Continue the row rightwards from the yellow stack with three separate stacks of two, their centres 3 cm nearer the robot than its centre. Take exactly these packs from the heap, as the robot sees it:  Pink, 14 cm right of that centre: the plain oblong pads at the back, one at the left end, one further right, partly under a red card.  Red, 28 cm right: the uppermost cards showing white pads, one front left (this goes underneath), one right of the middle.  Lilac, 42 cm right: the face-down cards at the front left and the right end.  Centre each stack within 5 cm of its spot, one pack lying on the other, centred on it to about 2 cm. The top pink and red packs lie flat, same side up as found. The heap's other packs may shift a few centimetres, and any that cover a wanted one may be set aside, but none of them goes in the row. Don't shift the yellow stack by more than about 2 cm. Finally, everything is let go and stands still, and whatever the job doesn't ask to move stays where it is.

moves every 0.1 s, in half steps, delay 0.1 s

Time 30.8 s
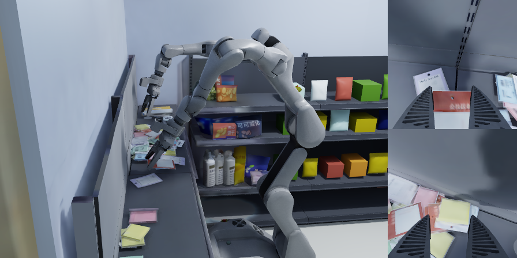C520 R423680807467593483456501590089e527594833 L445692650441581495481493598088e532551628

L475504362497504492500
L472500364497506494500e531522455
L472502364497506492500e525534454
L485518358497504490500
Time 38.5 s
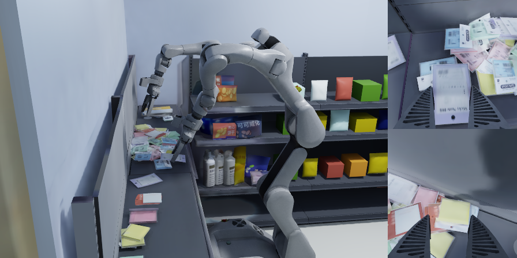C520 R423680807467593483456501590089e527594833 L473701692451587498499502600085e521556647

L498464502
L498486500e506482505
Le501492508
hold
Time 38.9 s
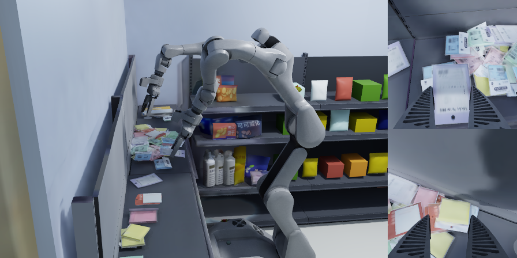C520 R423680807467593483456501590089e527594833 L472696693451587499500501600085e523551646

hold
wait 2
L489490475
L477478451
L454480419502482496500
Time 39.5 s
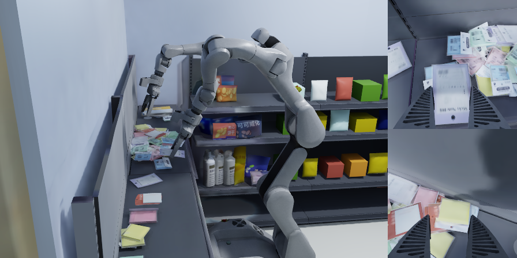C520 R423680807467593483456501590089e527594833 L472695689451587499500502600085e524550645

L437488397505466494500
L432496380505460492500
L435502376505460492500
L435504376505458492500e514534445
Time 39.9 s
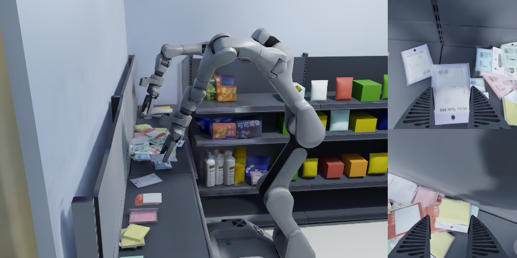C520 R423680807467593483456501590089e527594833 L460693669457590491478499597085e528548636

L439510377505456490500e510548449
L458526389505464490500
L468532408503474492500
L474542439503486494500
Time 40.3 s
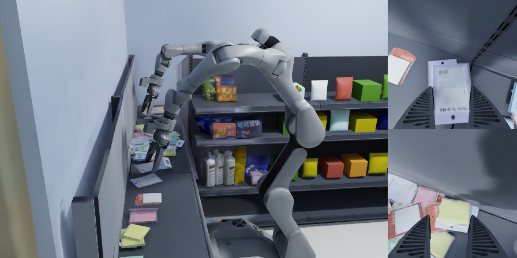C520 R423680807467593483456501590089e527594833 L449695646465592483452498588085e530555628

L480552458e492556485
L494544479e498550480
L510538483
L507526493
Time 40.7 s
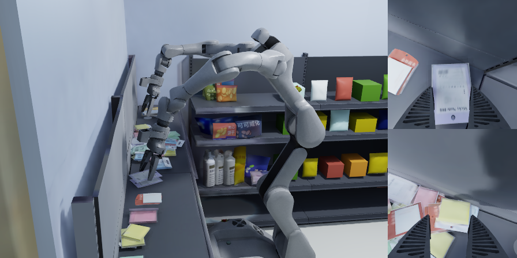C520 R423680807467593483456501590089e527594833 L445702639467593483449498586085e528563627

L500516496
L498508498498502502516
L498504498498502502516
L502504500500502500511e503510490
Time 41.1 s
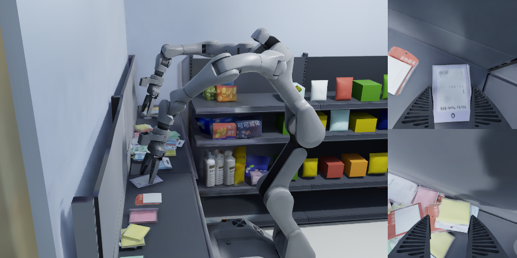C520 R423680807467593483456501590089e527594833 L445705638467593482449498586094e528565627

Le503510490
L506506497
L504504496
hold
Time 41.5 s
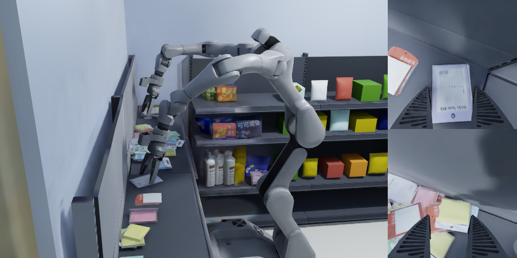C520 R423680807467593483456501590089e527594833 L445705638467593483449498586100e528565626

hold
hold
hold
hold
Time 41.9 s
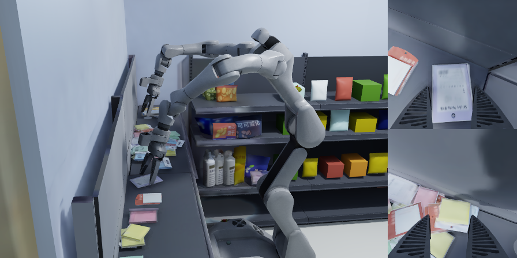C520 R423680807467593483456501590089e527594833 L445705638467593483450498586100e528565625

L500490500
L500480500
L496448516
L495420532
L494428578502512502500
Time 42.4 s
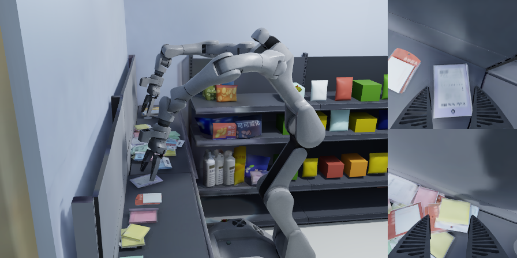C520 R423680807467593483456501590089e527594833 L446699640467593482450499586100e529563625

L494450612502524504500e497482514
L498476633500534504500e485496523
L504496633500538502500
L508502636500540500500
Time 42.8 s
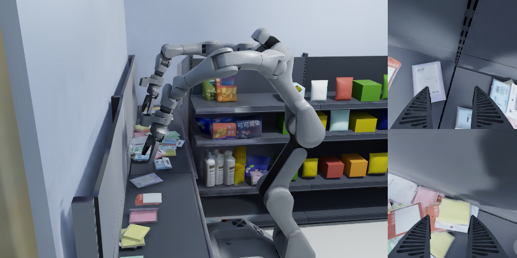C520 R423680807467593483456501590089e527594833 L444690662462592489466497594100e529558629

L501498639502540502500
L501500639502540504500
L501500637500540504500
L501500637500542502500
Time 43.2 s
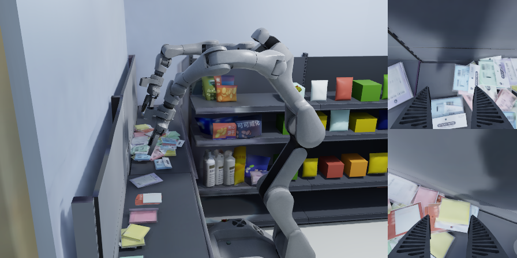C520 R423680807467593483456501590089e527594833 L444689689459591501493496600100e523558638

L501498639500542502500
L501500637500540504500
L503500639500540504500e479524560
L503500637500540502500e481530562
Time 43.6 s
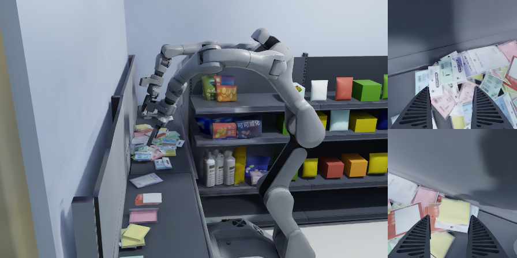C520 R423680807467593483456501590089e527594833 L443688717458590513522497597100e519559652

L508508634500540500500
L508506636500540502500
L505500639502540504500
L505500639502542504500e500530591
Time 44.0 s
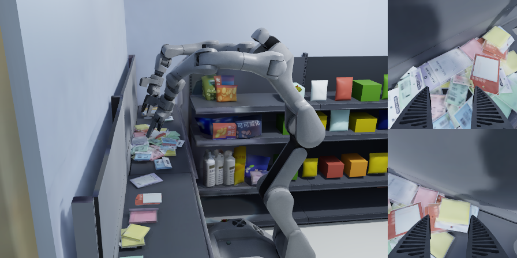C520 R423680807467593483456501590089e527594833 L443688744461589525549497587100e516564667

L505500637500544502500e507536599
L511514606500530500500
L513522582500518500500
L509514545500510500500
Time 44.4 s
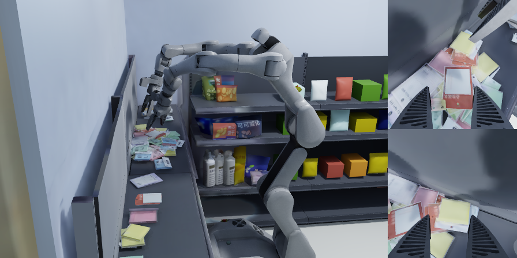C520 R423680807467593483456501590089e527594833 L443688768466588534569498572100e517569684

L506506517
hold
hold
hold
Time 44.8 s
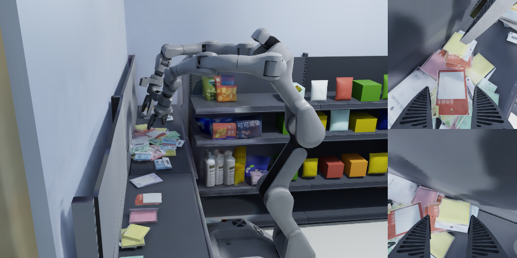C520 R423680807467593483456501590088e527594833 L443689772467588535571498570100e519571689

L500528500500500498500
L500554500502500496500
L504552504
L503538506
L501524506e498526498
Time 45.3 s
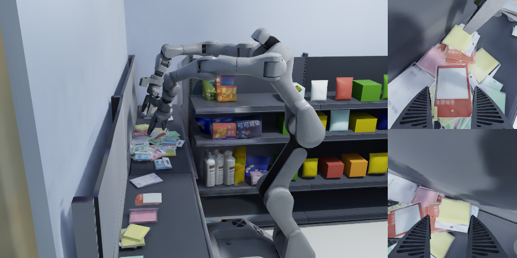C520 R423680807467593483456501590088e527594833 L444698772469588536571497570100e519577691

L500518504e497524494
L502518496
L500514496
L498506500
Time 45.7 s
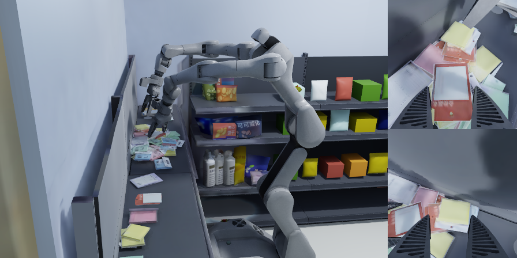C520 R423680807467593483456501590088e527594833 L444701772469588536571497570100e519580691

L500504500
L500502502500500500495
L500500502500500500495
L500500502500500500492
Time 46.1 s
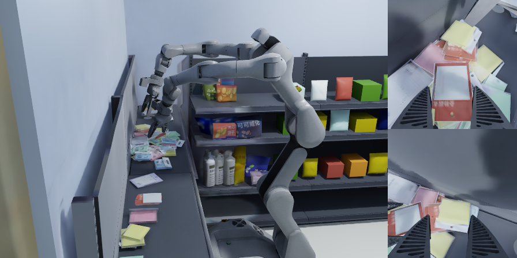C520 R423680807467593483456501590088e527594833 L443702772469588536571496570094e519581691

L500500500500500500492
L500500500500500500492
L500500500500500500492
L500500500500500500495
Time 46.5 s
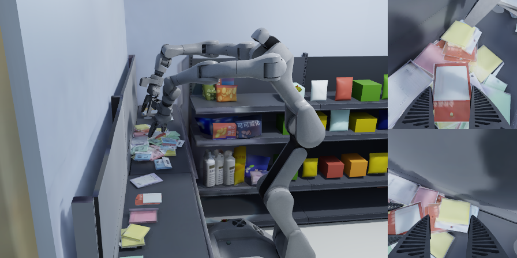C520 R423680807467593483456501590088e527594833 L443702772469588536571496570089e519581691

L500500500500500500495
L500500500500500500506
hold
hold
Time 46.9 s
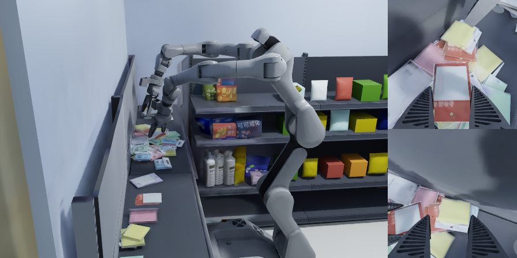C520 R423680807467593483456501590088e527594833 L443702772469588536571496570089e519580691

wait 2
L500494500
L500488500
L500476500
L498464500e492486479
L498452500e493482475
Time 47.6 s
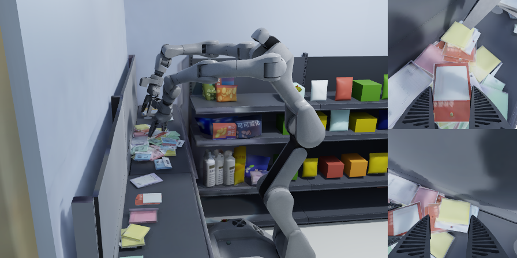C520 R423680807467593483456501590088e527594833 L444699772469588536571496570089e518579690

L499452494
L498468496
L496484500
L500496500
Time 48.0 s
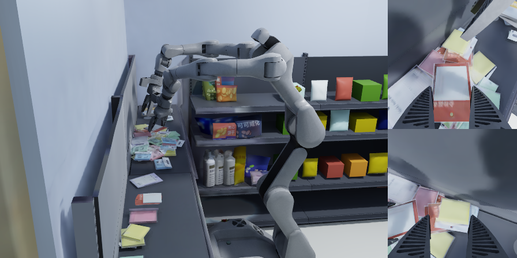C520 R423680807467593483456501590088e527594833 L444692772469588536571497570089e517576687

L500496502
L500496502
L500496502
L498496502
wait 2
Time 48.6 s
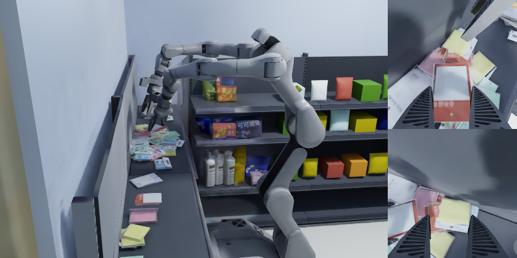C520 R423680807467593483456501590088e527594833 L443691772469588536571497570089e517575686

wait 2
L503486476
L503472450
L498478409500490502500
L499488383500482502500
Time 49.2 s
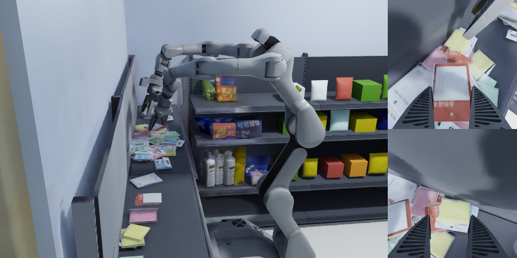C520 R423680807467593483456501590088e527594833 L445688764468588535570497571089e516573675

L500498367498478502500
L501500363498478502500e509524364
L503500363500478502500e521532365
Re498486500 L510518354498478500500
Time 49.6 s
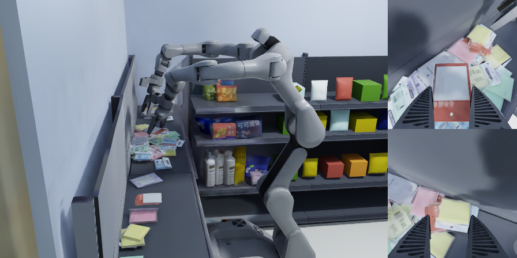C520 R423680807467593483456501590088e527594833 L445686741463588530560498580089e516573653

Re498484500 L509514358498478500500
R488486501 L507508362500478500500
L509508362500478500500e551520401
R502504500 L509508360498478502500e556522407
